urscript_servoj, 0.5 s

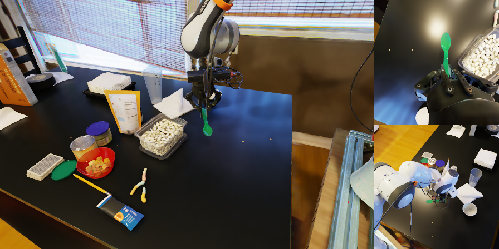R joints -7 28 0 -119 11 136 34, 540 -35 100, -15 15 -98, 75 66 -1, 17. Camera 201 499 515, 50 -63 -59, -80 -60 -5
servoj([-0.1159, 0.4870, 0.0059, -2.0745, 0.2003, 2.3806, 0.5942])
rq_move(205)

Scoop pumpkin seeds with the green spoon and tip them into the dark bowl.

servoj([0.2340, 0.4085, -0.2188, -2.0559, -0.1137, 2.4736, 1.4262])
rq_move(254)
